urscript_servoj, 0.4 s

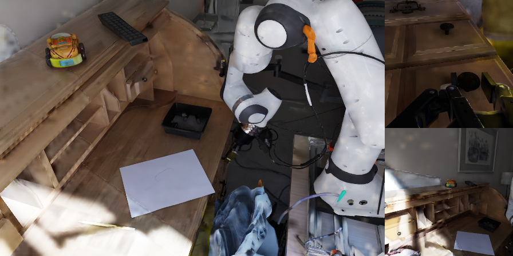R joints -1 38 -19 -140 122 148 -134, 379 -151 -98, 39 16 -91, 1 98 17, 31. Camera 266 716 803, 22 -73 -65, -96 -29 0
servoj([-0.0261, 0.6557, -0.3390, -2.4496, 2.1318, 2.5889, -2.3303])
rq_move(158)

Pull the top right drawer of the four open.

servoj([-0.0368, 0.6550, -0.3446, -2.5409, 1.9843, 2.6603, -2.2628])
rq_move(254)
